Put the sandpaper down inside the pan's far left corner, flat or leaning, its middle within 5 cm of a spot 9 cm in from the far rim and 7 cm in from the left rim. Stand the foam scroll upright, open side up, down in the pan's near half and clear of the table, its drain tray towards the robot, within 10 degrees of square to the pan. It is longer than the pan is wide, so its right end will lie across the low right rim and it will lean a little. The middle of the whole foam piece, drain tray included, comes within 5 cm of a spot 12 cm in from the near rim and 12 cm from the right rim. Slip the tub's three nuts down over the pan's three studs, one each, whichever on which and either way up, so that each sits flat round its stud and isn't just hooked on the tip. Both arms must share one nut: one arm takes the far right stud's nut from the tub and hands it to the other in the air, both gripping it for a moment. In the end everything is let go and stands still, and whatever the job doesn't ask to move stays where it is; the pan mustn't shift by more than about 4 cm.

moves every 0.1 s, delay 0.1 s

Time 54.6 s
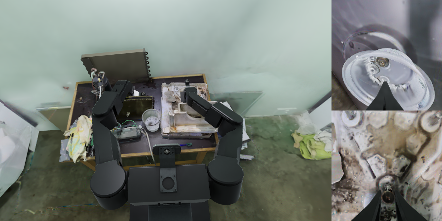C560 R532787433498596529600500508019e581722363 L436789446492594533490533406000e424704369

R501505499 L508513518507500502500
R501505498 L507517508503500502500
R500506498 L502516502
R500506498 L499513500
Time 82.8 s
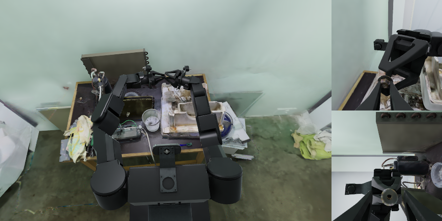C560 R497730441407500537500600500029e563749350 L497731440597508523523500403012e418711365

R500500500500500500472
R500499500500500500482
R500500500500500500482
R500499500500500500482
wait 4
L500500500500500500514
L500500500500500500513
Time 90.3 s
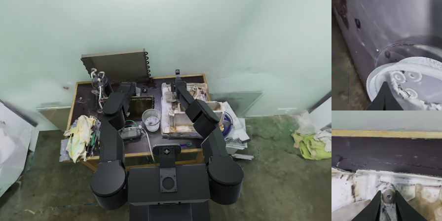C560 R517785461496581559600499508019e554726367 L438791455493588548492547412000e433707370

L495500500
L497500500
L498500500
hold
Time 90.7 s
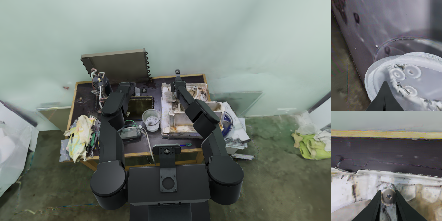C560 R517785461496581559600499508019e554726367 L437791455492587548492547412000e431707370

hold
R500502500 L498495499
R500503499 L499491497498500500500
R501505499 L503485497497502499500
R501506499 L510481501498502499500
R501505500 L514474505500503498500
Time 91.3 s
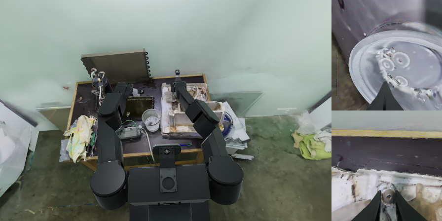C560 R517786461496580559600499508019e554726367 L434791452490590542493542409000e428705369

R501505499 L511472506500503498500
R501505499 L506476504499502498500
R500506499 L505479503499501498500
R500506500 L507484504
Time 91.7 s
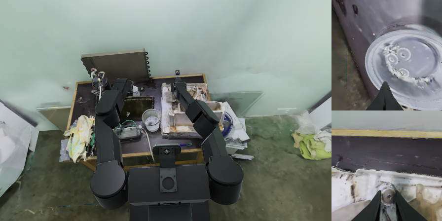C560 R517786461496580560600499508019e554726367 L435785452492592539493539408000e426702370

R499507499 L507488505
R500507499 L506491504
R500507500 L506492504
R500506500 L507492504
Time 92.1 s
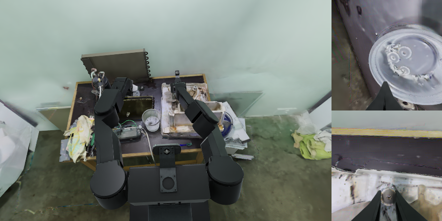C560 R517788461495580560600499509019e553727367 L435784452492592539493539408000e426701370

R501504500 L506492504
L506493503
L505495502
L503498501
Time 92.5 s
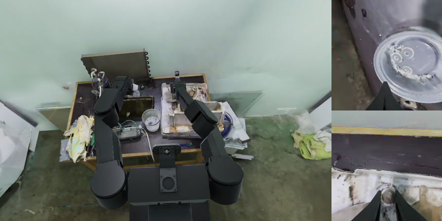C560 R516788461496580560600499509019e552727367 L436782453493591540492540409000e426700370

hold
hold
hold
hold
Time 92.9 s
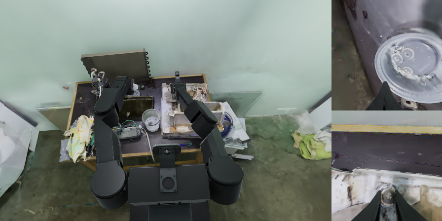C560 R517790460496581559600499508019e552727367 L436782453493591541492540409000e426700370

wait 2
R500499500500500500516 L502489498498500499534
R500499500500500500516 L503477496496500498534
R500499500500500500514 L507456498495500495526
R499498501 L507443497494499494506
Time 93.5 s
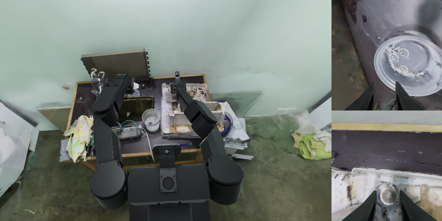C560 R517790460496581558600499508033e552727367 L439775450497594533494533406033e424696370

R500487500 L510441497497496496500
R500475498 L515446494499494497500
R502458495500498501500 L519461490500495497500
R512452490497499500500 L518469491502496498500
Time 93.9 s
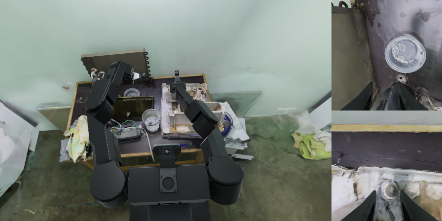C560 R516783457495584554600501506033e557726367 L444752448497596529504530405033e419688369

R519446488496498498500 L513481493501498499500
R517441488496497498500 L509492493500499499500
R511442492498497499500 L503501496e496509498
R509451493499498499500 L501505497
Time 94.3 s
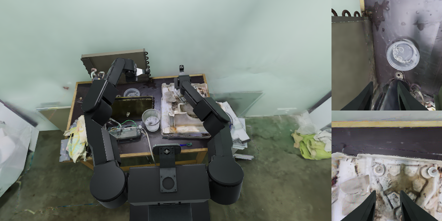C560 R523765451496590544600501507033e568722367 L449743447497595532507532406033e416689368

R507469494499499499500 L498510496
R507479496 L499511496
R506488498 L499508497
R504492500 L499508497
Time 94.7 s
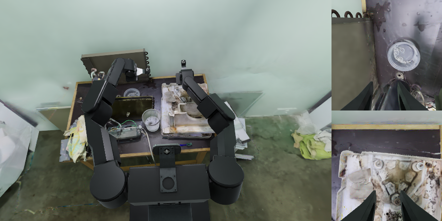C560 R525757449496591542600501507033e572718368 L449744447497595532507532405033e415690368

R503495501 L498507497
R503495501 L499504498
R503495501
R504496501 L498499500
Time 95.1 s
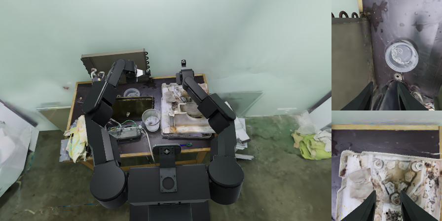C560 R525757449496591542600501508033e572718368 L449746446498595531507531405033e415691368

R503497501
R502499500
hold
hold
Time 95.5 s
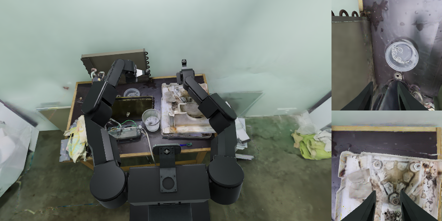C560 R526756449496590543600500508033e573717368 L448746446497595531507531405033e415691367

hold
hold
hold
hold
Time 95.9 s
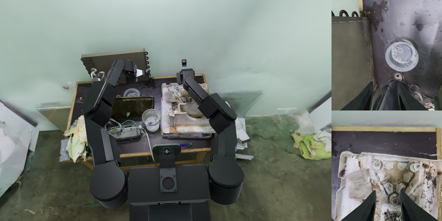C560 R526756449497590543600500507033e573717368 L448746446497595531507531405033e415691367

hold
hold
hold
hold
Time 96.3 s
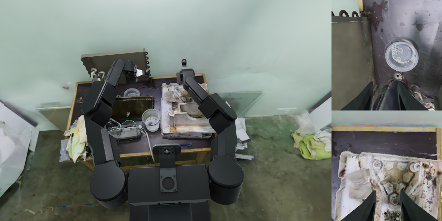C560 R526756449497590543600500507033e573717368 L448746446498595531507531405033e415691367

hold
hold
hold
hold
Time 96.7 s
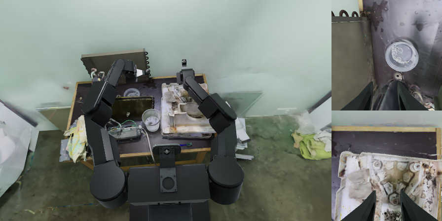C560 R526756449497590543600500507033e573717368 L448746446498595531507531405033e415691367

done
